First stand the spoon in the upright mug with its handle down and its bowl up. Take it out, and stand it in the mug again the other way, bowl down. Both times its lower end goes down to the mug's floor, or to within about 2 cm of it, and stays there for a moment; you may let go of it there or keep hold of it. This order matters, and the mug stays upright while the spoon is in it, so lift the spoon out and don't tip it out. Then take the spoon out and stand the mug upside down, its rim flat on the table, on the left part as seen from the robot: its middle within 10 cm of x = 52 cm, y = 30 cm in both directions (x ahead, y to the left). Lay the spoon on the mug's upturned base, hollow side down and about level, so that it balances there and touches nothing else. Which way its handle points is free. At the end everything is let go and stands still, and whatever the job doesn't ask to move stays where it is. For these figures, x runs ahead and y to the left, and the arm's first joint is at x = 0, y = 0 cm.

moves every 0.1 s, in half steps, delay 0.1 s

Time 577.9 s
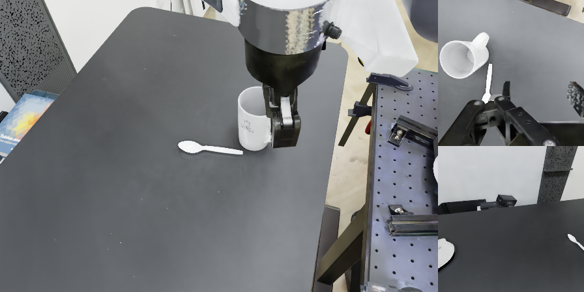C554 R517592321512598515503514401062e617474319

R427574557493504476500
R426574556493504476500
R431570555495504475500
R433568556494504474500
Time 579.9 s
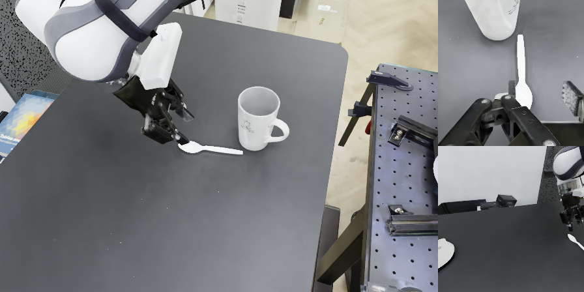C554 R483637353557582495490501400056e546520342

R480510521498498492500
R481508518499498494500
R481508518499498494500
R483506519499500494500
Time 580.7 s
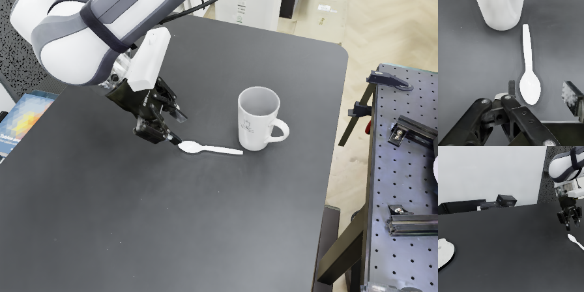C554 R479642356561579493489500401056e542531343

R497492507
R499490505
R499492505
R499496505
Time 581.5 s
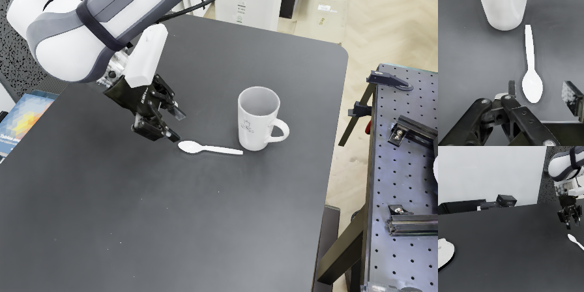C554 R478641357561579494490500401056e541533343

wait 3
R512522497
R523540496500498500500
R529554494
R527560495
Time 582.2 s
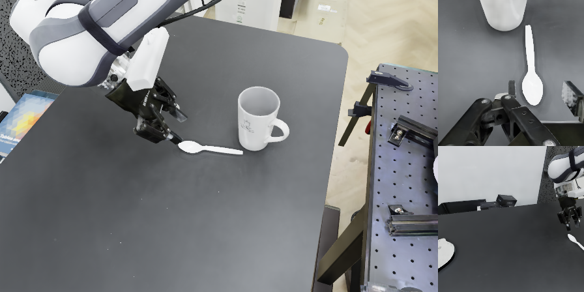C554 R480643356562578494490500400056e541533343

R524550497
R518540499
R512532500
R507526500
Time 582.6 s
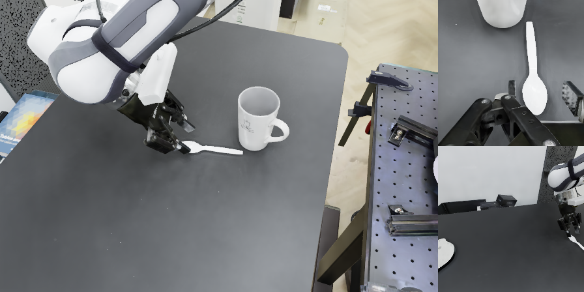C554 R483650356563577494490499400056e541535343

R507526500
R505520501
R504522502
R503522501
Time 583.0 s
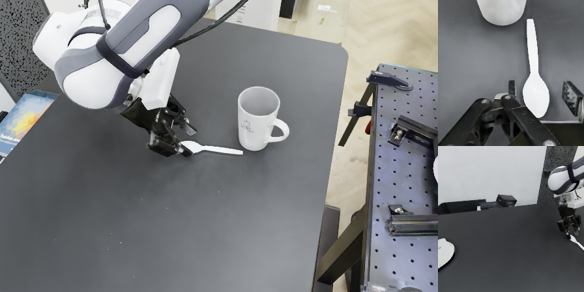C554 R484653355563577494490499400056e541535344

R501524502
R501522502
R501516502
R499512503
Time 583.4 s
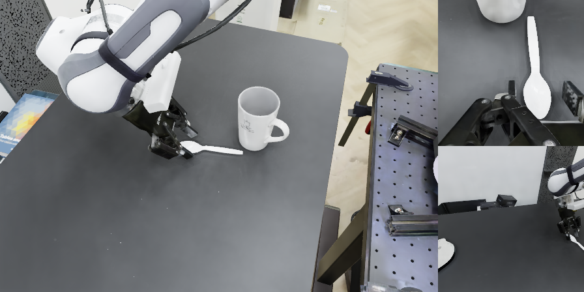C554 R484654355563577493490499400056e540536344

R498508501
R497508502
R498508501
R501506502
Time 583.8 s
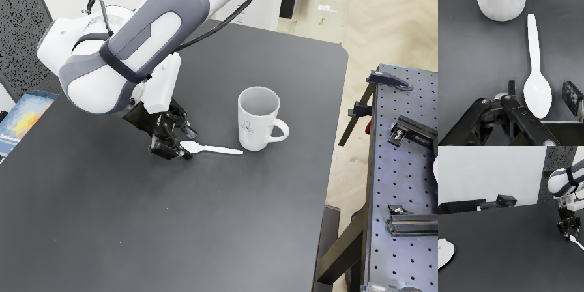C554 R484655355562578494491499400056e540536344

R503504501
R504500500
R503496498
R502494499
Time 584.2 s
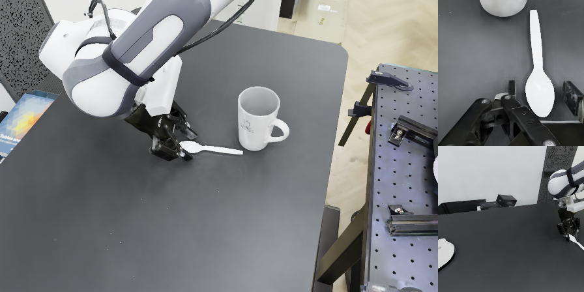C554 R484657356562578494491500400056e540536344

R502492499
R502492499
R502492499
R502494499
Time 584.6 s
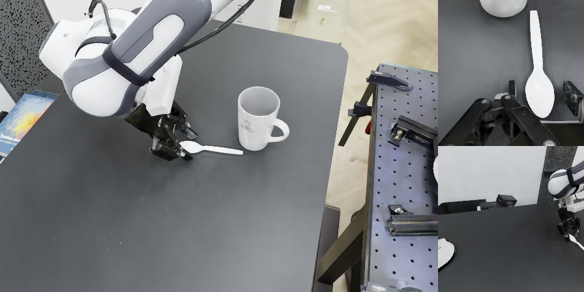C554 R484656356562579495491500400056e540536344

hold
hold
R499502498500500500460
R499504498500500500460
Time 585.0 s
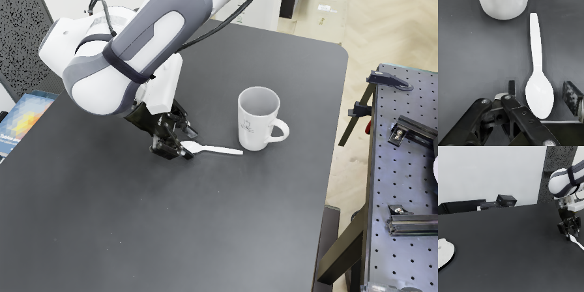C554 R484655356562579495491500400055e541535344

R499502498500500500460
R499502498500500500460
R498502501500500500466
R498502501500500500471
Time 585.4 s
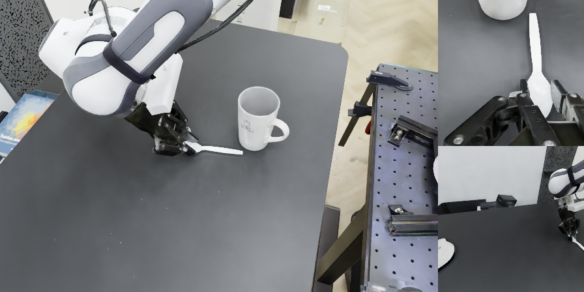C554 R484656356562579495491500400030e541535344

R498502501500500500471
R498502501500500500471
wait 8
R502470499505506504490
R507438500509512507490
R518424499516522511490
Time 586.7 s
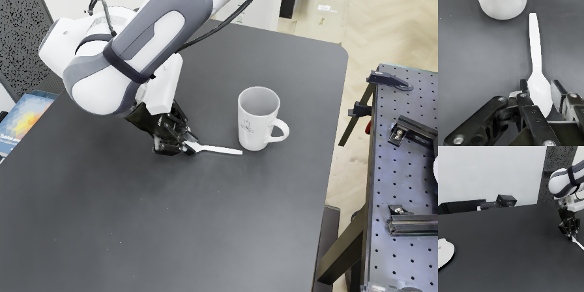C554 R484655356561579495491500400030e541535344

R531416498524530516490
R544418495527536519490
R557424494528540520490
R563428493528542520490
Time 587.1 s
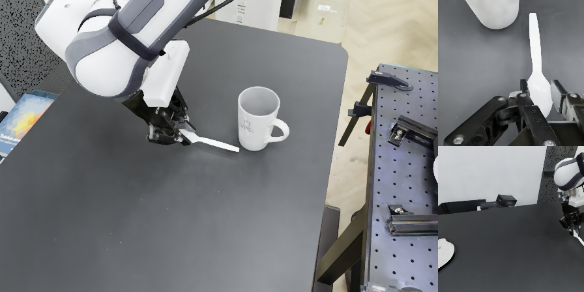C554 R483646357553585497476512404030e546522343

R566430493528542520490
R565430492528544520490
R564432490528544520490
R561432489529544522490
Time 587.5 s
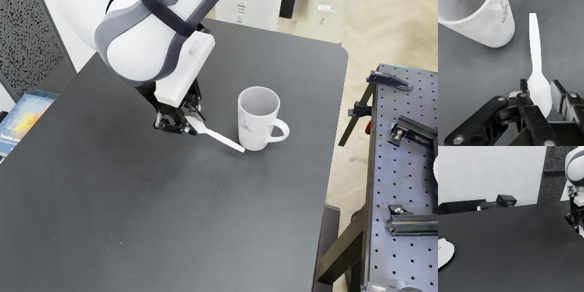C554 R488638357544590501456523413030e554506340

R559432490529544522490
R559432493529542522490
R558432496529542522490
R556432499530542524490
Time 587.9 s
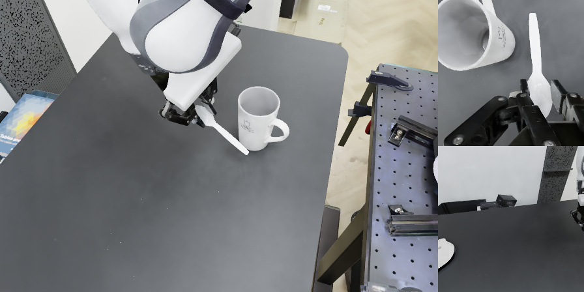C554 R493630356535594507436529429030e564495335

R557432501532540523490
R555434502532540523490
R554434500530540524490
R551436500530540524490
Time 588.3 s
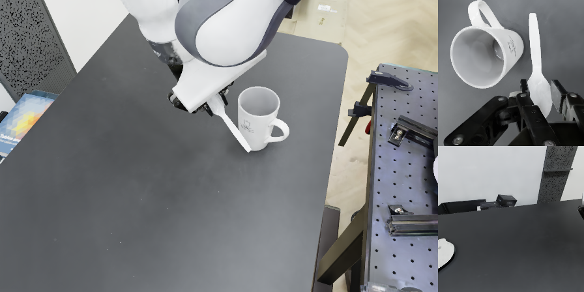C554 R498622356527595516420531449030e575487331

R551436500530542524490
R549436501530542524490
R549436501529540525490
R548438502529540525490
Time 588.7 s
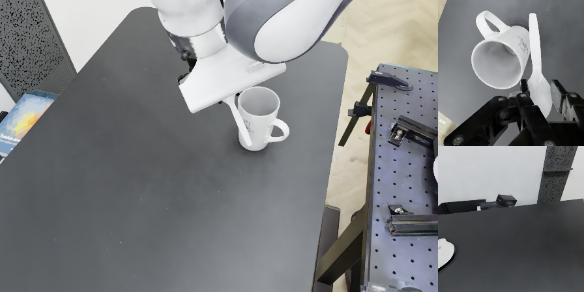C554 R503614357521594527408528472030e585481328

R548438502529540525490
R549438504528542523490
R550436502529542522490
R553436503530542519490
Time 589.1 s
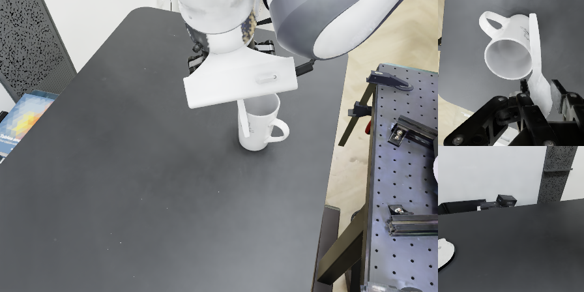C554 R507606357515591538402518495030e595477327

R552434501530542519490
R552436501530542519490
R550436502530542519490
R541452503522530513490
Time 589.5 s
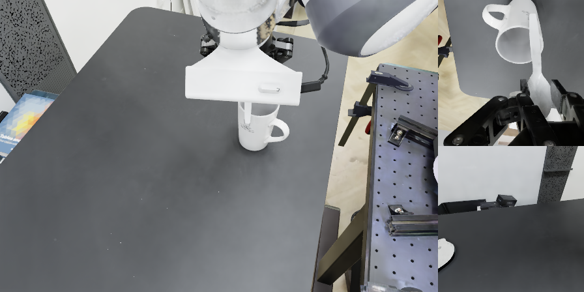C554 R512598357514586549402506518030e602475325

R532468502513518506490
R523482503505508501490
R519488505
R518490503
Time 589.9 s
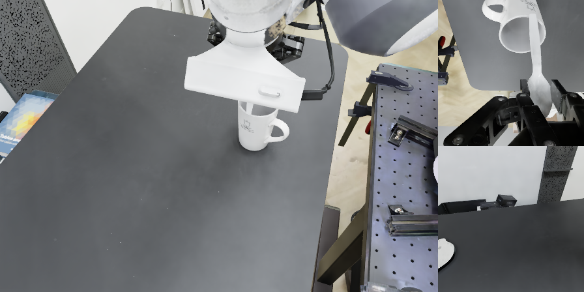C554 R514594357515583553404499527030e606475325

R516490504
R513492502
R510494501
R506496499
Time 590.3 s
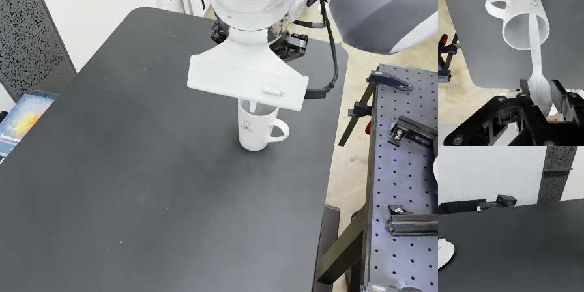C554 R516594357516583554404500528030e607475325

hold
hold
hold
hold
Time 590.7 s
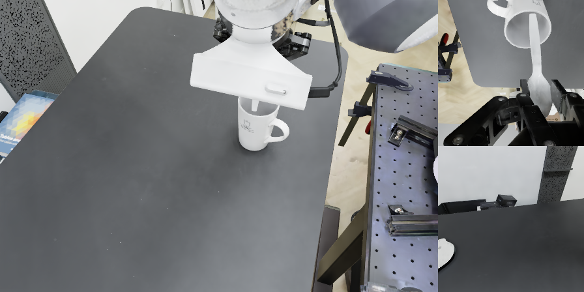C554 R516593357516583554404500528030e608475325

hold
R505510525508500498490
R515520549518502494490
R515550552518502494490
R510578540514502496490
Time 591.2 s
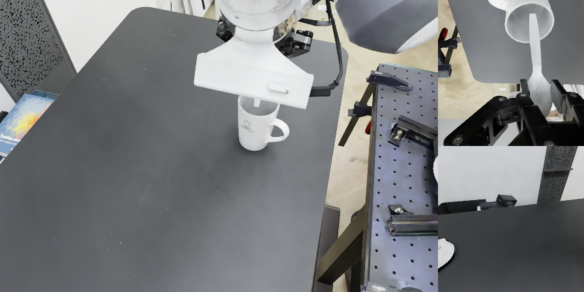C554 R518594361517580557404500528030e607475325

R500570523508502498490
R491584512
R485592506
R482582506
